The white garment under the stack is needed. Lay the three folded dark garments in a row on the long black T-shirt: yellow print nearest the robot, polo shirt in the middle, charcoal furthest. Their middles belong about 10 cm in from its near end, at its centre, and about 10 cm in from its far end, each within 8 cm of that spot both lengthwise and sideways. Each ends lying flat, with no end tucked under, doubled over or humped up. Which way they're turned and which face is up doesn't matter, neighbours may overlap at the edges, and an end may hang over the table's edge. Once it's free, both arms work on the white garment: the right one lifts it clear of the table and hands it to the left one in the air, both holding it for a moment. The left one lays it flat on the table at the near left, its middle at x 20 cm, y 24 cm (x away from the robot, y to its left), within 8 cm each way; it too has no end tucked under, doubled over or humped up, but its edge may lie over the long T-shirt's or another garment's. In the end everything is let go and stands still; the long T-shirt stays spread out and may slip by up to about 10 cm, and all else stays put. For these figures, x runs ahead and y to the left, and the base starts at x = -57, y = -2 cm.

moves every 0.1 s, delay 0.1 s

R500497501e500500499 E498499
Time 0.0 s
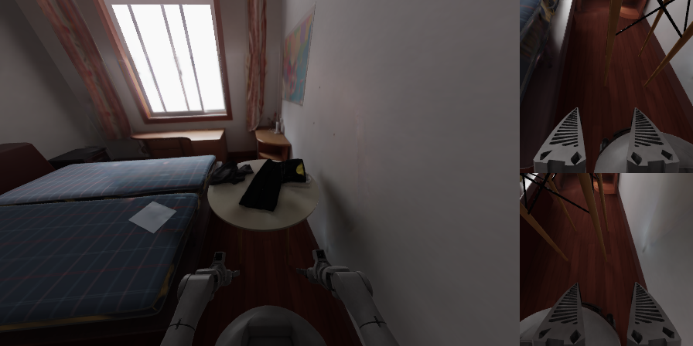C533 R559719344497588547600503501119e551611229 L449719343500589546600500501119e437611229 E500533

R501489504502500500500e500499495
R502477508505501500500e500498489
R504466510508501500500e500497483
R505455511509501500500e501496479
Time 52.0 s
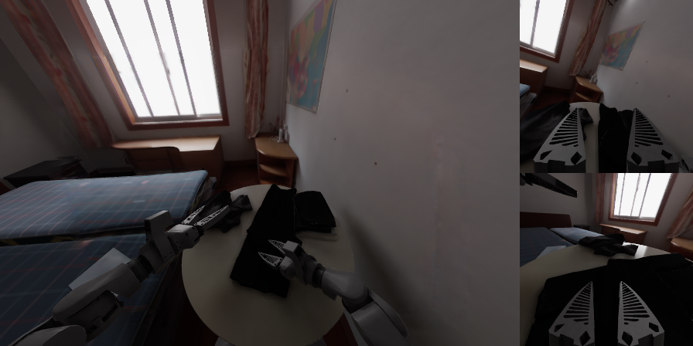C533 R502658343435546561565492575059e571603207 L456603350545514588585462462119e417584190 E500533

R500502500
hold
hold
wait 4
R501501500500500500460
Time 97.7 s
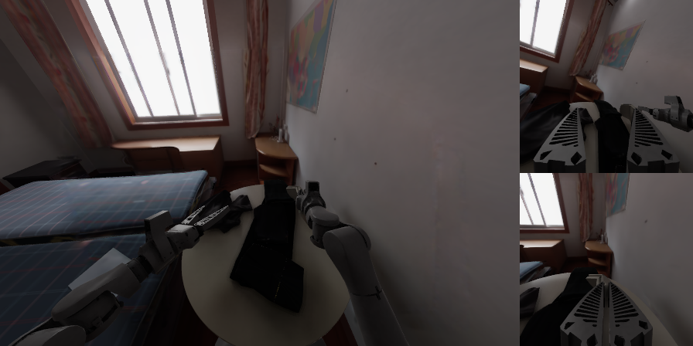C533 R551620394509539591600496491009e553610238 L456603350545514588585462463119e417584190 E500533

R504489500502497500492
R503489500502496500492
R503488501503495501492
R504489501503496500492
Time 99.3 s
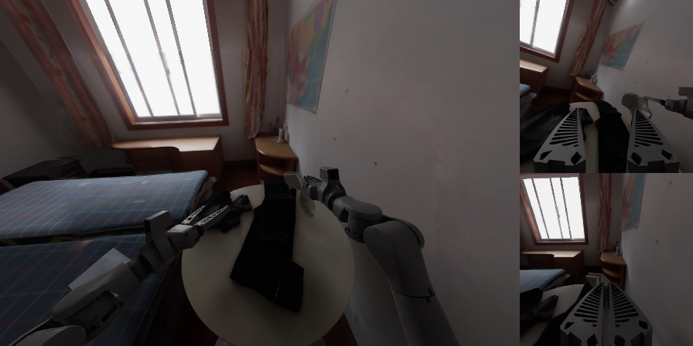C533 R552599395488529595599499513009e567611241 L456603350545514588585462463119e417584190 E500533

R503483501502497500492
R502482502502497500492
R502483502502498500492
R502482501503498501492
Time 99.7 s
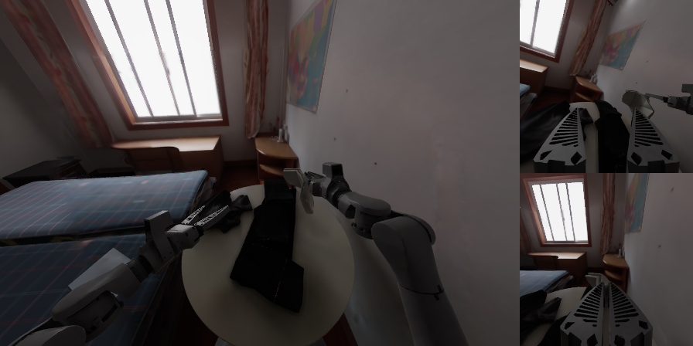C533 R552594395484527595599499517009e570611243 L456603350545514588585462463119e417584190 E500533

R502487501
R503487501502498500492
R502484501502497500492e511499509
R503482501502498500492
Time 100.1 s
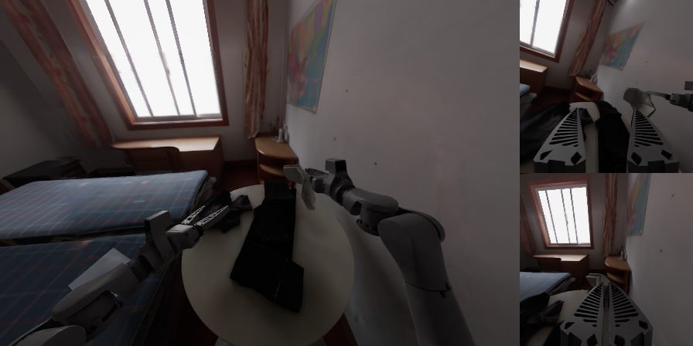C533 R552589395481524595598500520009e571611246 L456603350545514588585462463119e417584190 E500533

R503482502502498500492
R502482502502497500492
R502484501502498500492
R502490501
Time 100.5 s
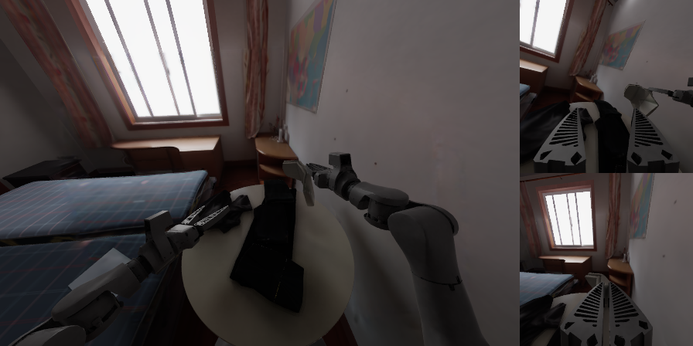C533 R552583395477522595597500524009e574610249 L456603350545514588585462463119e417584190 E500533

R502495501
R502498500
R502498500
R502499500
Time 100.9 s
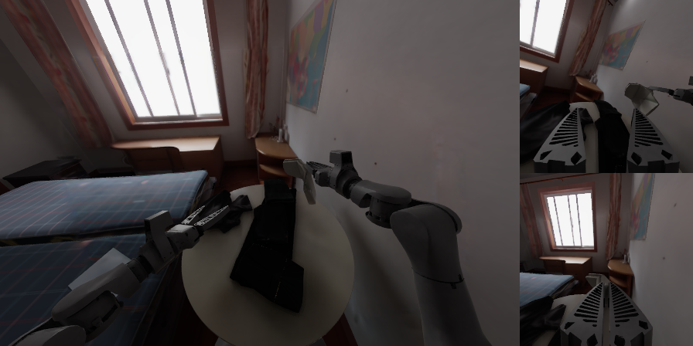C533 R552581395477522595597500524009e574610250 L456603350545514588585462463119e417584190 E500533

R502499500e505499499
hold
R503499501
hold
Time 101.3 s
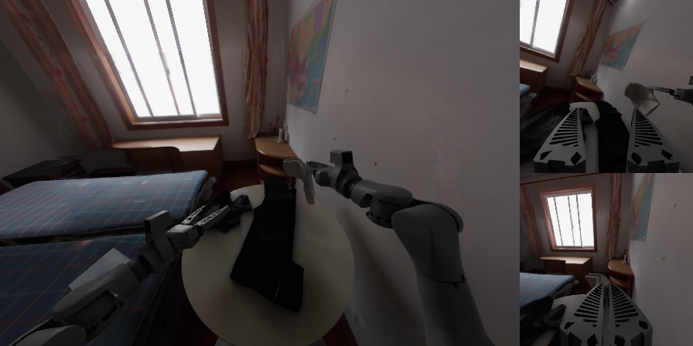C533 R552581395477522595597500524009e575610250 L456603350545514588585462463119e417584190 E500533

hold
hold
hold
hold
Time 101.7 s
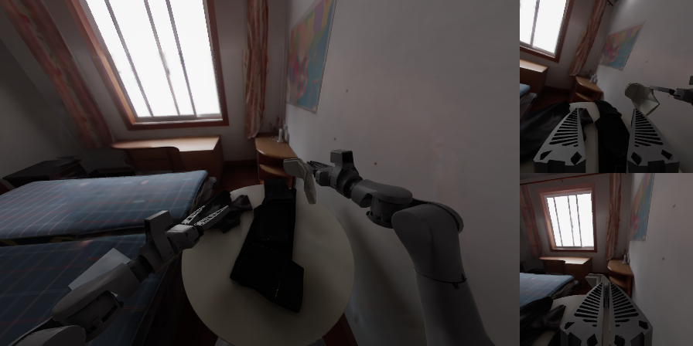C533 R553581395477521595597500524009e575610250 L456603350545514588585462463119e417584190 E500533

hold
L501502501e501501501
L505506505500499499500e502505504
L512512512500498498500e504511509
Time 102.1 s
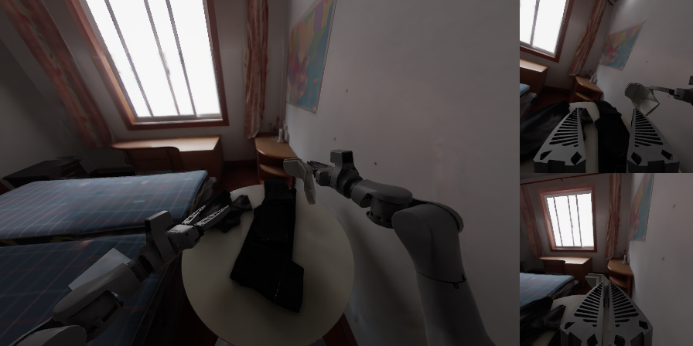C533 R553581395477521595597500524009e576610250 L457603351545514588585462463119e417585190 E500533

L519516518500497498500e507516514
L527519521500496497500e510520518
L537519522500496497500e512522521
L546519522500497497500e514523524
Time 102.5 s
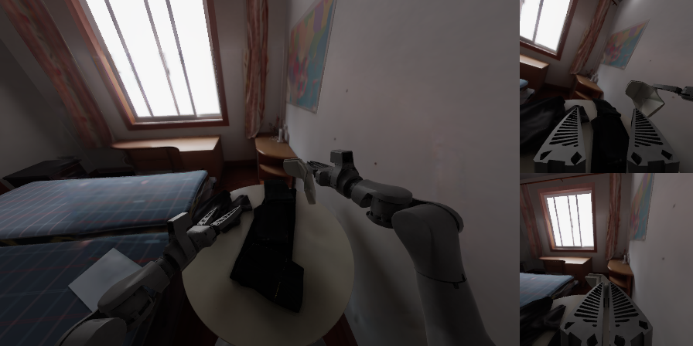C533 R553581395477521595597500524009e576610250 L467611357543514589584458466119e420591196 E500533

L556515520501498497500e516524527
L565511517e518523529
L571505512502500499500e519522529
L575498506502501499500e520520529
